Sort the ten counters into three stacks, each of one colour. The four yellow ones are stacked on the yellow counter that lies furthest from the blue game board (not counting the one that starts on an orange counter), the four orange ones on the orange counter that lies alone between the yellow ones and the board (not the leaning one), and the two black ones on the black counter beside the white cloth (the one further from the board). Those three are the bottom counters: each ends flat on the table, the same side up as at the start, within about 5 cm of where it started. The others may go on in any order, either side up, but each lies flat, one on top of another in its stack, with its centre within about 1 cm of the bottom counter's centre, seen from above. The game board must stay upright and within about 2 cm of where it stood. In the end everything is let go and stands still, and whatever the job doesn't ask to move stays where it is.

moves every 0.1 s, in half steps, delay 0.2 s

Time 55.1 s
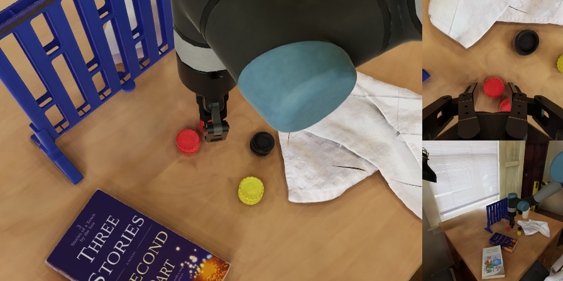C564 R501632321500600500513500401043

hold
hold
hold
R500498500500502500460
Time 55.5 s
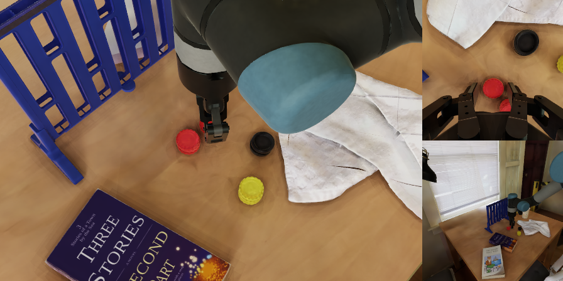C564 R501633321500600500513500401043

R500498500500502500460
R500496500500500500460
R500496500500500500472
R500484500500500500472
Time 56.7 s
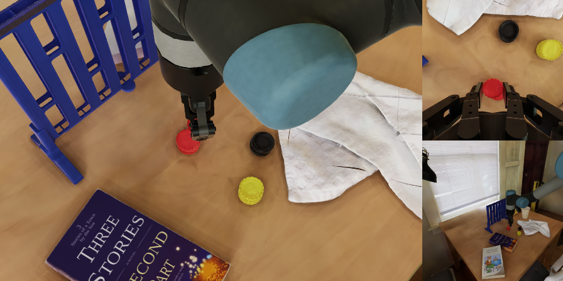C564 R495623314501600499513499401028

R492490499
R499492504
R499492504
R499494504
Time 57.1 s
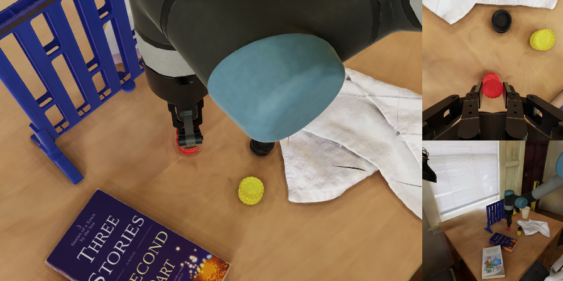C564 R494623313500600499513499401028

R499496502
hold
hold
hold
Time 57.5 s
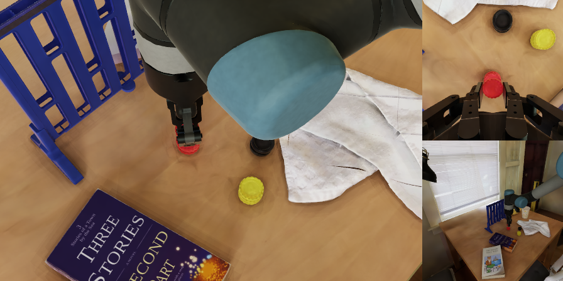C564 R493622313500600500513500401028

hold
R500510500
R500520500
R500528500
R501534498
R501530496
R503524497
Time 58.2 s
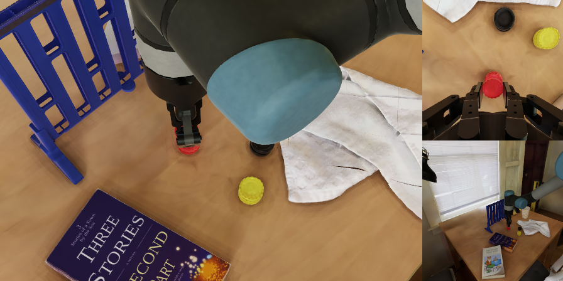C564 R493625313500600500513500401028

R503516497
R501512496
R501510496
R503510497
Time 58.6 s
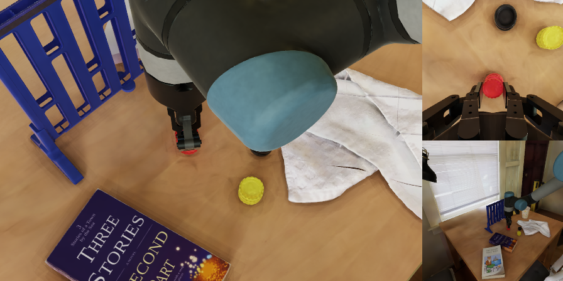C564 R493627313500600500513500401028

R503510497
R501508496
R501504498
hold
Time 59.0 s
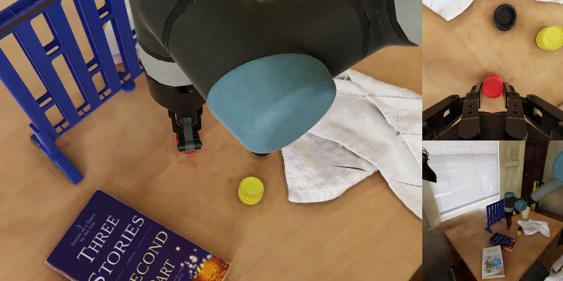C564 R493628313500600500513500401028

hold
hold
R500500500502500501514
R500500500502500501514
R500470500500500500514
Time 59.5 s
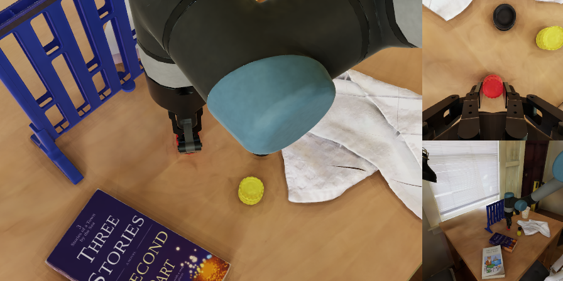C564 R493628313500600500513500401028

R500440500500500500508
R503404497
R507390492
R516400487
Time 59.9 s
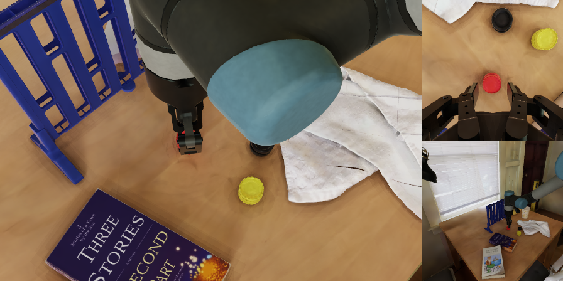C564 R494621312500600499513499401042

R519420484
R518458486
R515478489
R510494495
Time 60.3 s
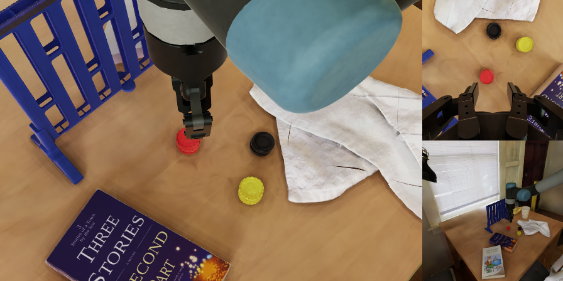C564 R497606309500600500513500401042

R506492500
R501492503
R501494503
R501496503
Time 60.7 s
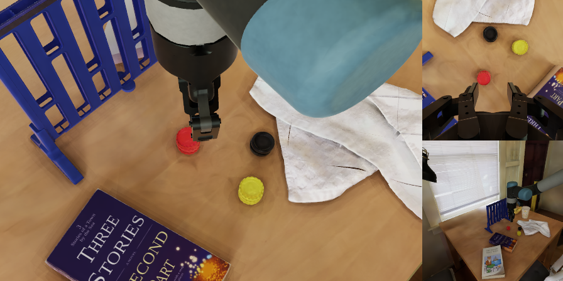C564 R498606308500600500513500401042

hold
hold
hold
hold
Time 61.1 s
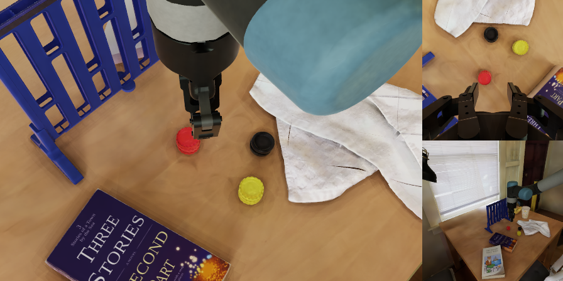C564 R498606308500600500513500401042

hold
hold
hold
hold
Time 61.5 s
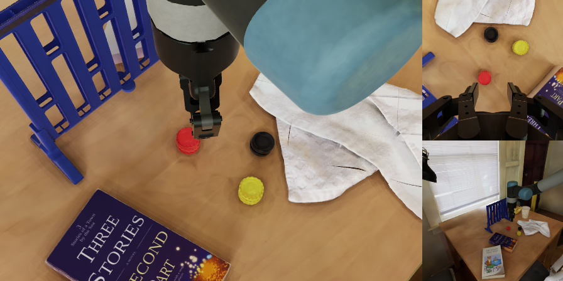C564 R498606309500600500513500401042

hold
hold
hold
hold
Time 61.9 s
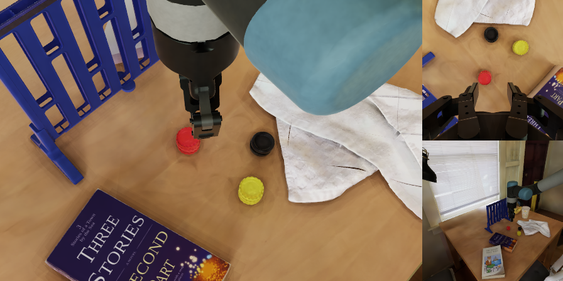C564 R498606309500600500513500401042

hold
hold
hold
hold
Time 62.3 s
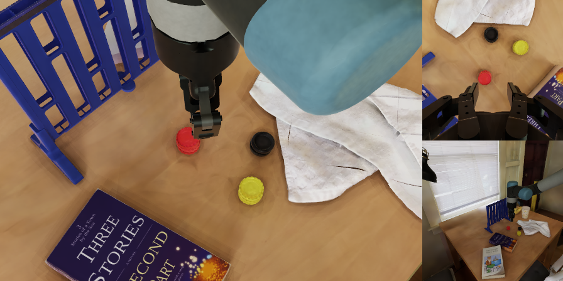C564 R498606309500600500513500401042

done
